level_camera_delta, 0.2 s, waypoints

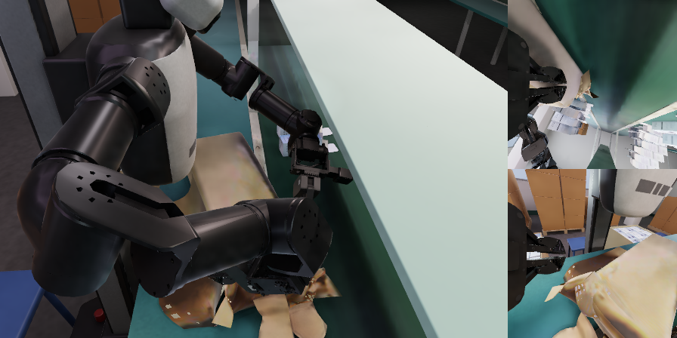R -95 624 512, -63 63 46, 64 75 -16, 3. L 132 725 703, -9 52 -85, 17 -83 -53, 3. Camera 818, 0 58 81, 100 0 0

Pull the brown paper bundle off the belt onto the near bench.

R500500500501502500501 L484509490500502503501
